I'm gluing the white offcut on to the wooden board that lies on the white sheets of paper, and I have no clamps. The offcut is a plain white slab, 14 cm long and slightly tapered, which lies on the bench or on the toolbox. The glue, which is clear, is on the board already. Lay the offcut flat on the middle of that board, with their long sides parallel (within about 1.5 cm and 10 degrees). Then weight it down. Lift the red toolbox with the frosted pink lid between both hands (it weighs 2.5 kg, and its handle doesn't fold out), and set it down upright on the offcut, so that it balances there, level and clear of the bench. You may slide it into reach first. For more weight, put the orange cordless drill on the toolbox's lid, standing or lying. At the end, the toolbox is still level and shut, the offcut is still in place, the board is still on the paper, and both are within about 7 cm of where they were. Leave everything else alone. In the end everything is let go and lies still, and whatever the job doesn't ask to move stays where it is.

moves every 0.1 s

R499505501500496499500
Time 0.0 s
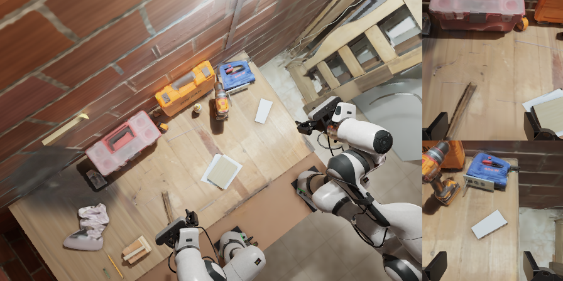C586 R592748298470587539579499561090e669706167 L461752193474589538578497562089e564708084

R497510503500493498500
R494522506501484495500
R490532510501477494500
R486542515501470492500
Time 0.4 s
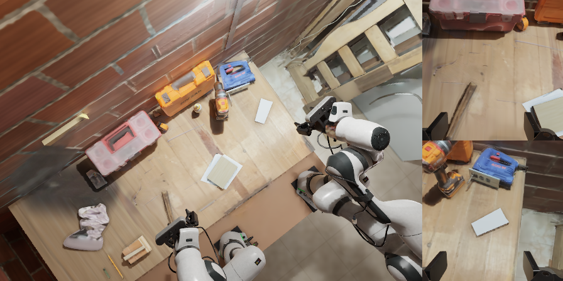C586 R592754298469588535570496572090e670704170 L461752193474589538578497562089e564708084

R484550518501465490500
R482553520501463489500
R482554521502462488500
R482554521502462488500
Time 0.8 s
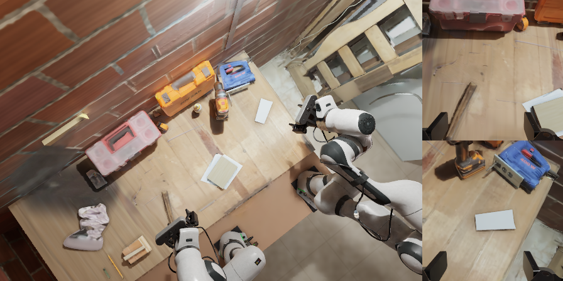C586 R587769302467591524538489592090e673696185 L461752193474589538578497562089e564708084

R483554521502461488500
R483552522502461488500
R484550524503461487500
R484550526503462487500
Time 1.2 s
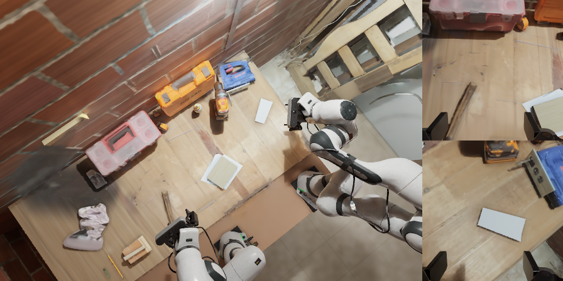C586 R584783305468594514503486599090e670689201 L461752193474589538578497562089e564708084

R484550527503462487500
R485551527503462486500
R485552528504461486500
R485552528504461486500
